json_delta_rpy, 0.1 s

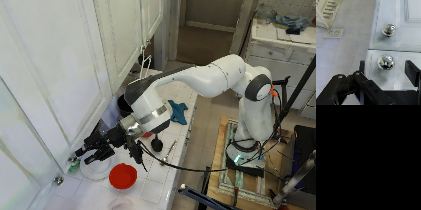R 593 534 518, 64 74 -21, 14 15 98, 60. Camera 229 827 1214, 21 -64 -74, -95 -31 0

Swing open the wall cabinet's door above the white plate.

{"arm": {"position": {"x": 1.8, "y": 1.8, "z": -0.6}}}
